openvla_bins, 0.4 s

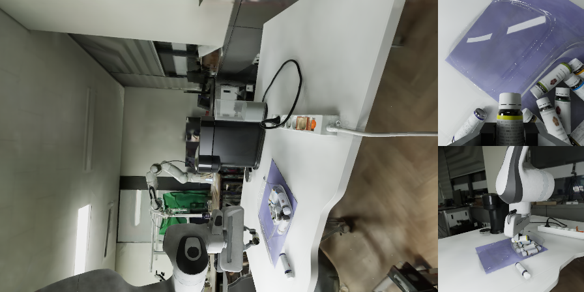R 111 306 717, 97 8 22, 5 -99 15, 22. Camera 315, -99 -4 -11

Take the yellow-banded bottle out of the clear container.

127 165 130 110 115 129 55
